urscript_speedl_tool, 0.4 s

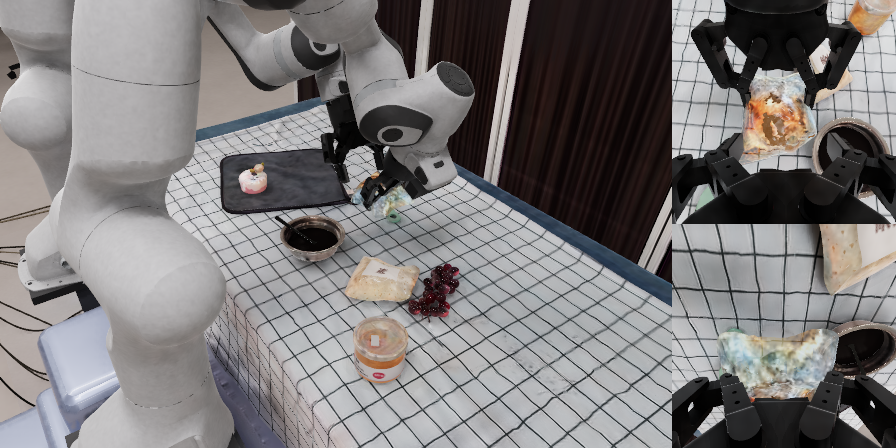R 92 584 901, -27 89 37, -81 0 -58, 59. L 54 550 941, 26 89 -39, -81 -2 -59, 85. Camera 701, 0 58 81, 100 0 0

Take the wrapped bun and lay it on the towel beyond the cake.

speedl(in_tool([-0.002, 0.001, -0.002, 0.00, 0.00, 0.00]), a=5) # right
rq_move(78) # right
speedl(in_tool([-0.002, 0.000, 0.031, 0.00, 0.00, 0.00]), a=5) # left
rq_move(0) # left
